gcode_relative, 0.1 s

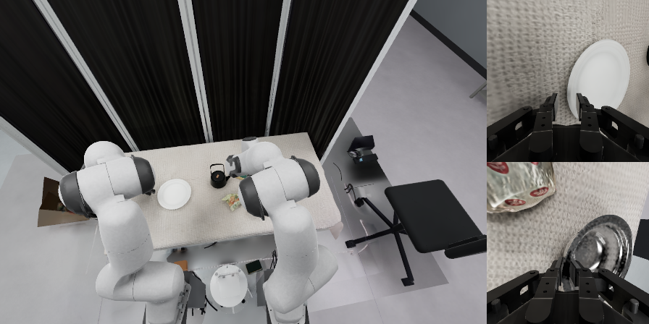R 427 -151 38, -43 -14 -89, -85 -27 45, 9. L 442 407 52, 3 -53 -85, 5 -85 53, 26. Camera -81 -47 1133, 55 -3 -84, -2 -100 2

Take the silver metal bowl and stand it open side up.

T1 G91 G1 X0.0 Y0.0 Z0.0 A0.0 B0.0 C0.0 S0.0
T2 G91 G1 X0.0 Y-1.8 Z0.7 A0.0 B0.0 C-0.2 S26.2
